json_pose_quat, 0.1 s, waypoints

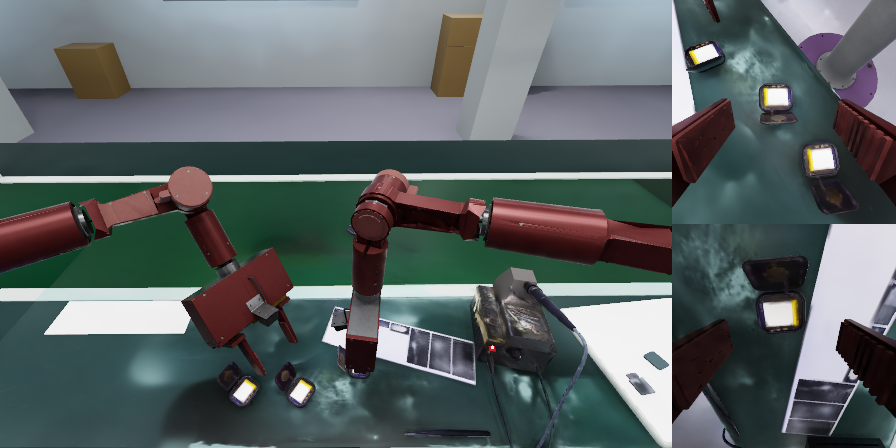R 570 -43 65, 0 -1 -100, 99 -14 0, 69. L 544 109 97, -42 -44 -80, -81 57 11, 69. Base. Camera 255 0 612, 78 1 -63, 1 -100 0
{"right": {"position": [0.570, -0.043, 0.065], "rotation": [0.003, 0.756, 0.655, -0.003], "gripper": 0.069}, "left": {"position": [0.544, 0.109, 0.097], "rotation": [0.305, 0.451, -0.833, 0.097], "gripper": 0.069}, "base": [0.000, 0.000, 0.000]}

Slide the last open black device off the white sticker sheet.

{"right": {"rotation": [0.003, 0.757, 0.654, -0.003]}, "left": {"position": [0.550, 0.103, 0.103], "rotation": [0.345, 0.443, -0.818, 0.124]}, "base": [0.000, -0.001, 0.000]}
